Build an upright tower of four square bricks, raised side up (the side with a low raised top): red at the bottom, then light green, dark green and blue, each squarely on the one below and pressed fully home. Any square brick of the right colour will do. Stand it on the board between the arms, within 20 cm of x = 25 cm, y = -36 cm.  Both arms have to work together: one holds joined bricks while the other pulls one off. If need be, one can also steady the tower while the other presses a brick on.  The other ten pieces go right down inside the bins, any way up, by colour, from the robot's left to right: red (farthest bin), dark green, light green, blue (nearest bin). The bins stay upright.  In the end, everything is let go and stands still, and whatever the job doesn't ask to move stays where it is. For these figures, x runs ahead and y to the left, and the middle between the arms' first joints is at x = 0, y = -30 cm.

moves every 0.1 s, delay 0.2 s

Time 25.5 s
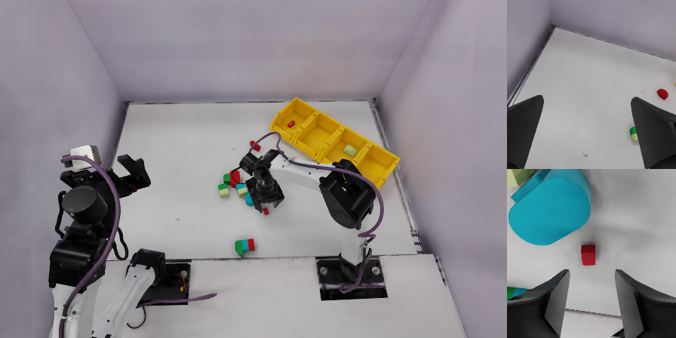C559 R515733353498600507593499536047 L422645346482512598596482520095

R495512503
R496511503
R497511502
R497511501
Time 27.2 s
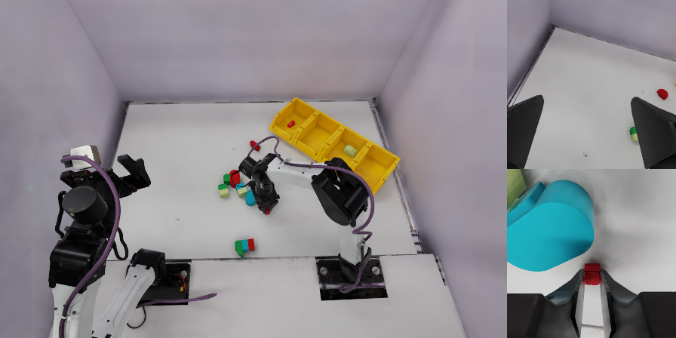C559 R514737354499600507593499537014 L422645346482512598596482520095

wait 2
R503481501500498499490
R506463501500496498490
R507451521506493501490
R510446539511492504490
R520454561516492504490
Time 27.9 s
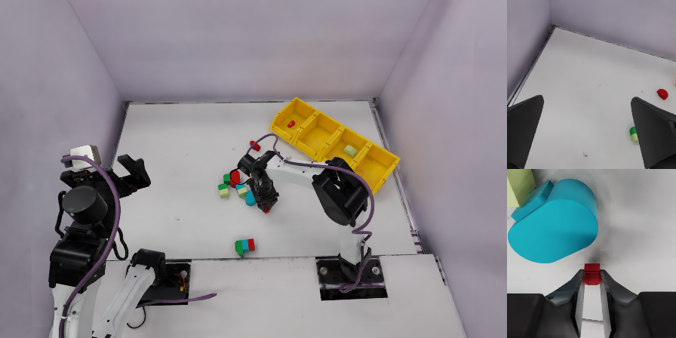C559 R513732355499600506592499540014 L422645346482512598596482520095

R529461578520493504490
R535470586522493501490
R535475589524493499490
R531477591525492498490
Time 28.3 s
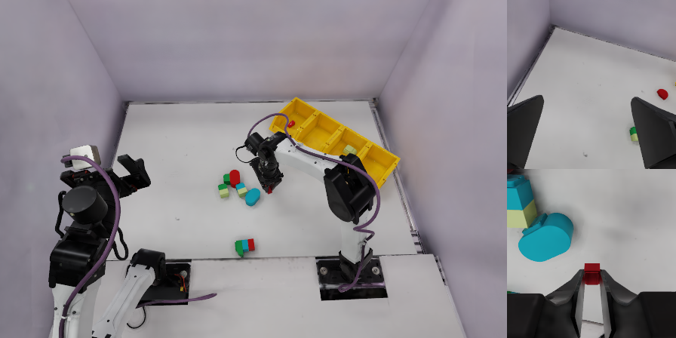C559 R519722374493598518590499544014 L422645346482512598596482520095

R529482593526493496490
R531486593525494493490
R533486593524495491490
R533483594525497489490
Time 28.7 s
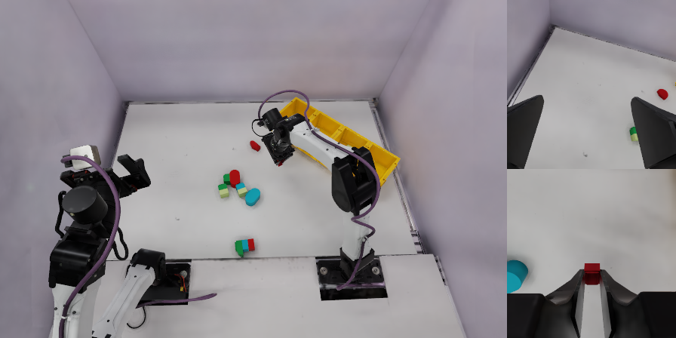C559 R528718400491593537588489547014 L422645346482512598596482520095

R534480594525498488490
R533480594525500488490
R531479595525501489490
R526492583522502491490
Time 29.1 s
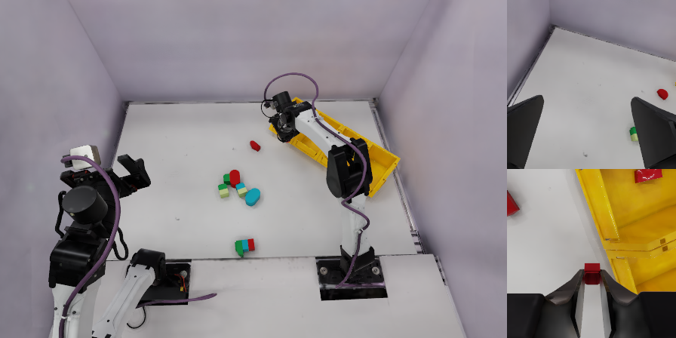C559 R536716427497584554585474546014 L422645346482512598596482520095

R522505570518502492490
R517520548512502494490
R512528536508502495490
R510523525506502497490
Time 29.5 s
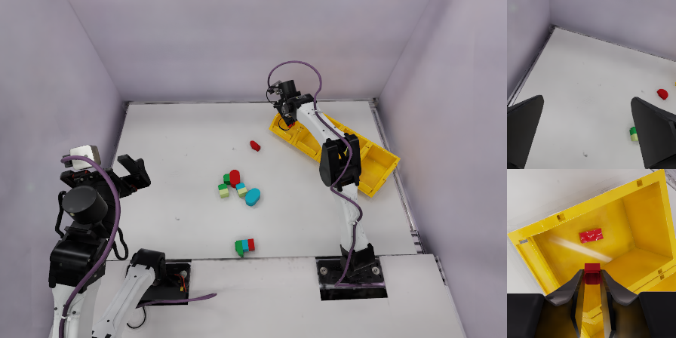C559 R541720448502576565582462542014 L422645346482512598596482520095

R509515521507503498490
R508500518508503499490
R508489516509503500490
R508487514508503500514
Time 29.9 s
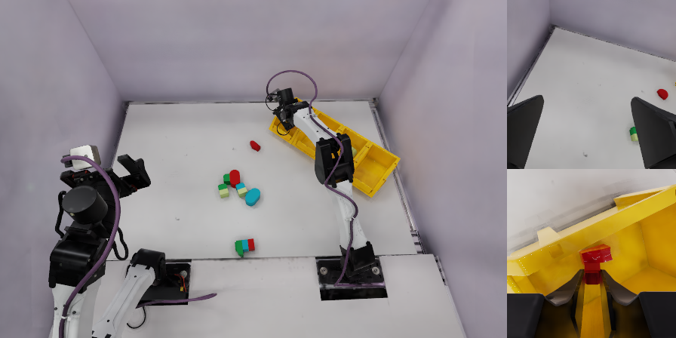C559 R542731450504577563581461543014 L422645346482512598596482520095

R508488512507503499512
R509489510506503499511
R509489509506503499500
R508490508505503499500
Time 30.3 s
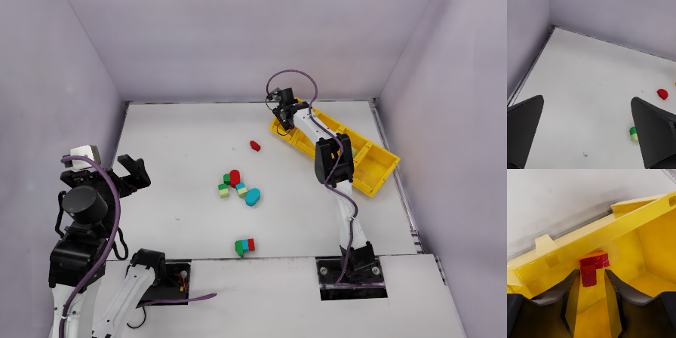C559 R542730452503576565581460542025 L422645346482512598596482520095

R506492505503503499500
R503495502
R500496500
R498496500
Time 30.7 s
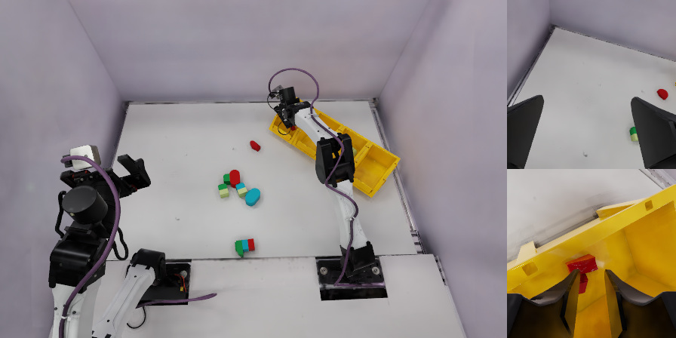C559 R545729454506573568582457538025 L422645346482512598596482520095

R498497500
R497497500
R497497500
R498497500
hold
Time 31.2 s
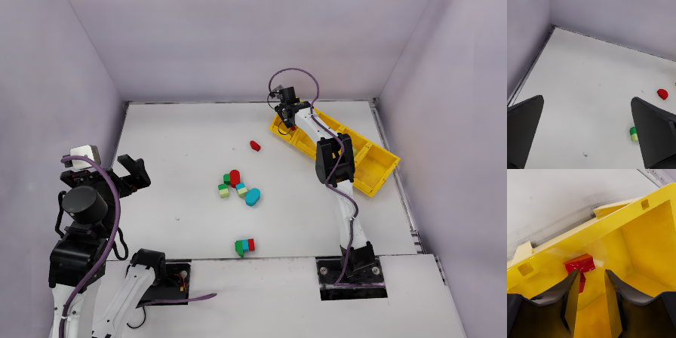C559 R545728454507573568582457538025 L422645346482512598596482520095

R500501498
R500502498
hold
hold
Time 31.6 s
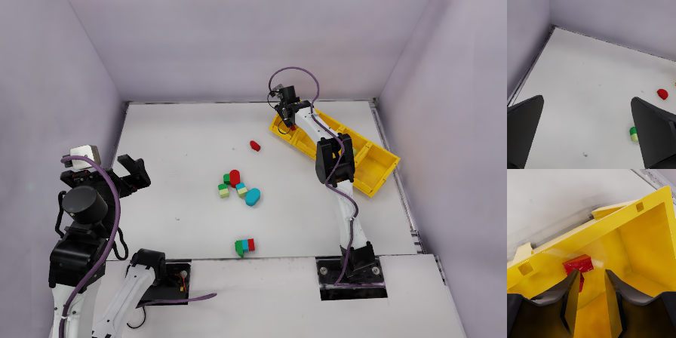C559 R545728454507573568582457538025 L422645346482512598596482520095

hold
R499487491498500501500
R499474481496499501500
R492459469495498502540
R485443461495496504540
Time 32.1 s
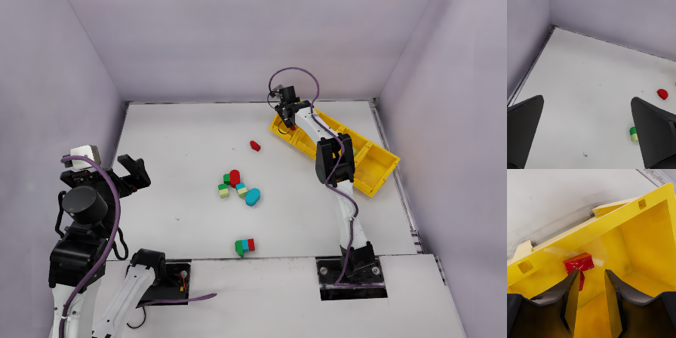C559 R545729452507575566582458539025 L422645346482512598596482520095

R472448444492492506540
R461465428487489507530
R455490414480487506526
R454506410476487505513
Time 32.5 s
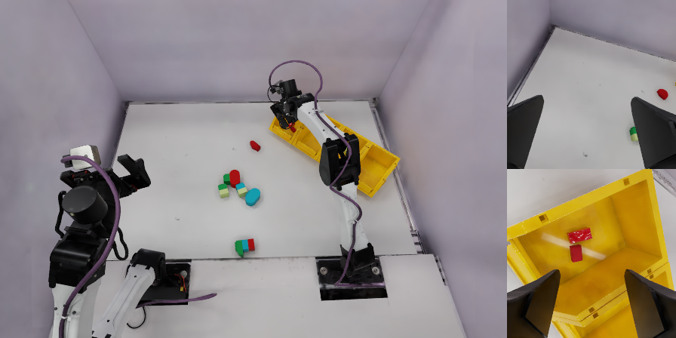C559 R541713441503578563581461544081 L422645346482512598596482520095

R456513409475488504500
R460512408474489503500
R461507407475490502500
R461502408476491501500
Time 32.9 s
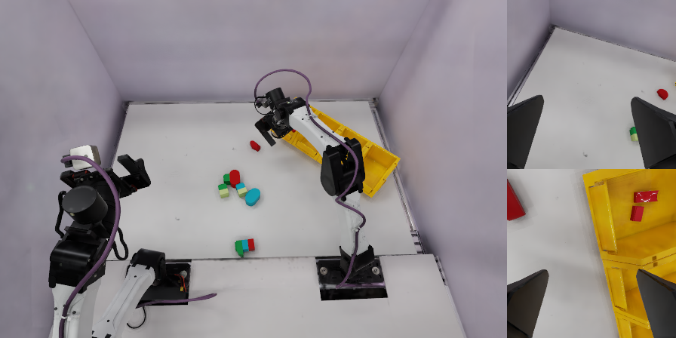C559 R526715414494590543575476562094 L422645346482512598596482520095

R462502407476492500500
R464503406475493498500
R464504410477493498500
R464504416479493497500
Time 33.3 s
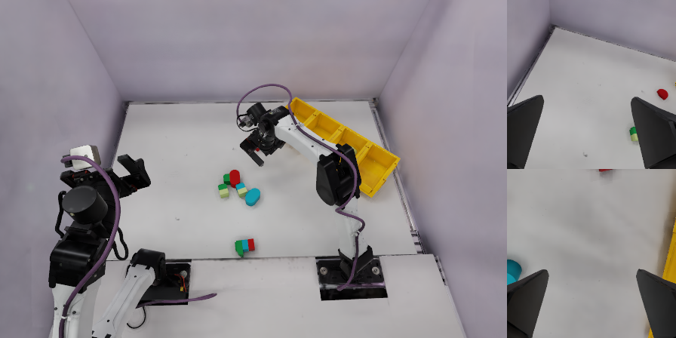C559 R514716393492596527569486571094 L422645346482512598596482520095

R469508432483494498500
R475512447486495498500
R488519465489498498500
R499526476490500496500
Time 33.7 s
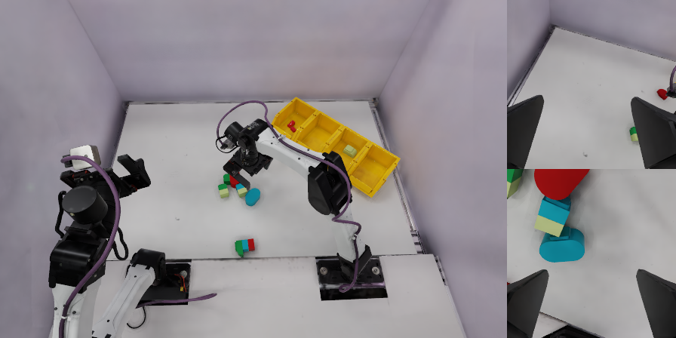C559 R501717372492599512561495579094 L422645346482512598596482520095

R504525484492500496500
R505523486492500496500
R503519488493500497500
R502516489494500498500
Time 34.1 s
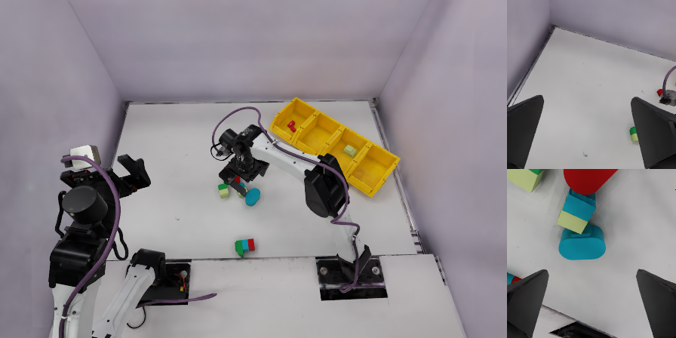C559 R501719370493599510562496578094 L422645346482512598596482520095

R502515489494499498500
R503515489494499498500
R503513490494499498500
R502509492496499499500
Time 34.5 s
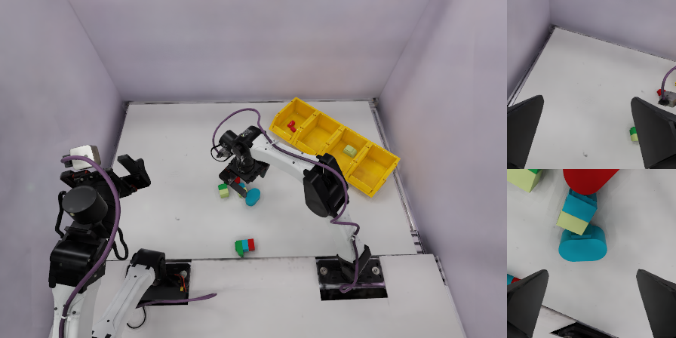C559 R502721368494600507562498578094 L422645346482512598596482520095

R500504495
R500500497
R499497500
R499497501
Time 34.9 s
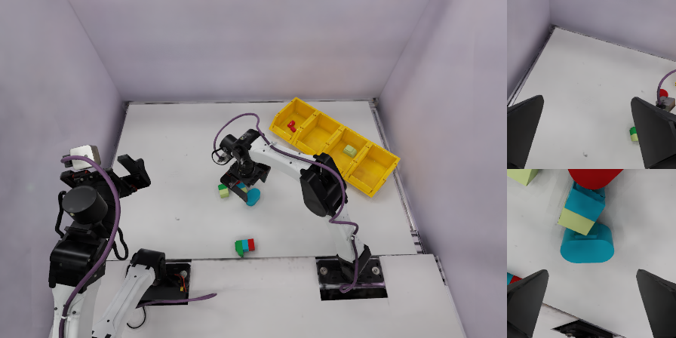C559 R502724367495600504562500579094 L422645346482512598596482520095

R499497501
R499497501
R499497501
R499497501
R500497501
R500497501
R500497501
R495510503502499501500
R490522504503498502500
R491530503502497502500
R495536500
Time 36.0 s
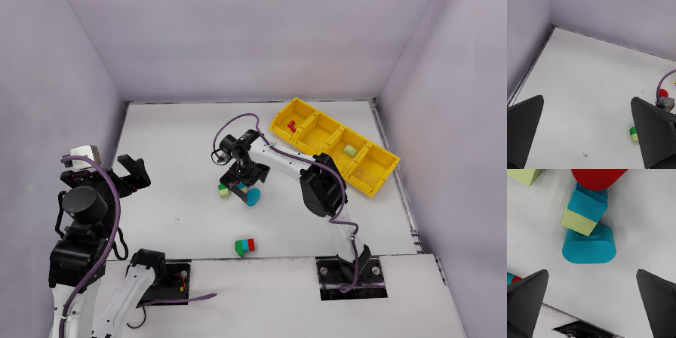C559 R501724367494600505561500579094 L422645346482512598596482520095

R500534499499498498500
R503533499498499497500
R503525499498499497500
R503518499
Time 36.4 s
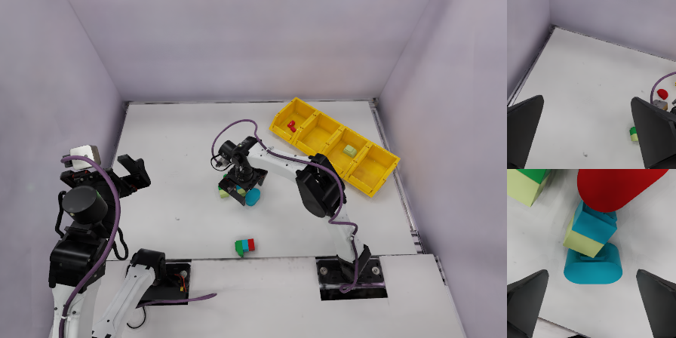C559 R500732367493600505560500580094 L422645346482512598596482520095

R503513499
R503511499
R503510498
R504510498
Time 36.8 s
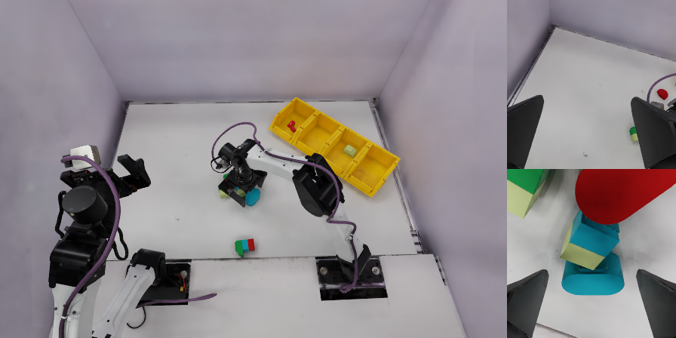C559 R500734367493600505560500580094 L422645346482512598596482520095

R504510498499500498460
R504508498499500498460
R502504499500500499460
R500501500500500500460
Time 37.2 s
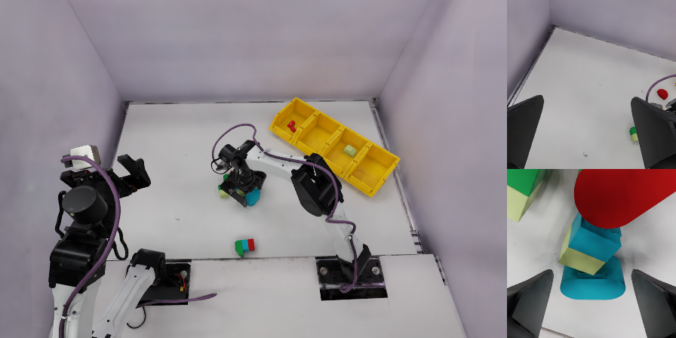C559 R500736366495600504559500580063 L422645346482512598596482520095

R500501500500500500460
R500501500500500500460
hold
hold
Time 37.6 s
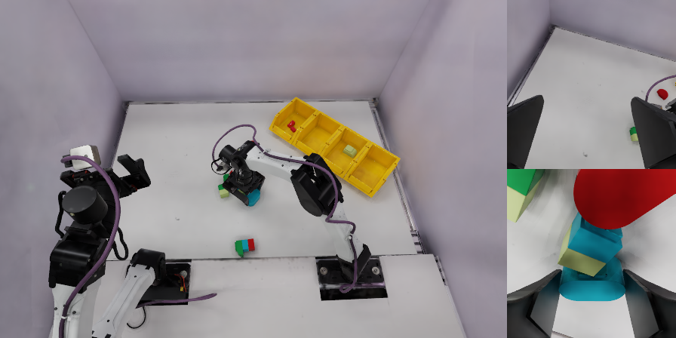C559 R501735366495600504559500581063 L422645346482512598596482520095

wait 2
R504483497498500498490
R508466494497499497490
R511449501500498500490
R510435511504497504490
R533438518506497506490
R554440523507499508490
R577449525508500507490
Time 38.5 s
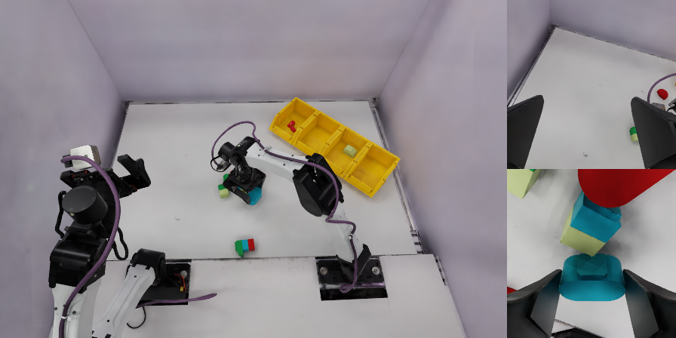C559 R503729366496600503556500583063 L422645346482512598596482520095

R586460524508501506490
R583470522508499505490
R579476522508498505490
R577476523509497505490
